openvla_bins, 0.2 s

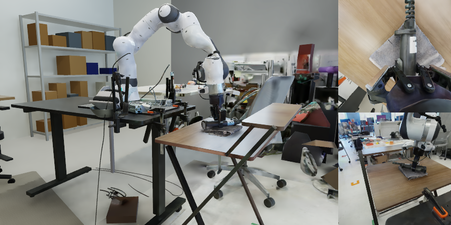R 256 64 1291, 12 97 20, 24 17 -96, 50. Camera 320, 0 -99 -17

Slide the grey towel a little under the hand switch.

128 128 128 128 128 128 26
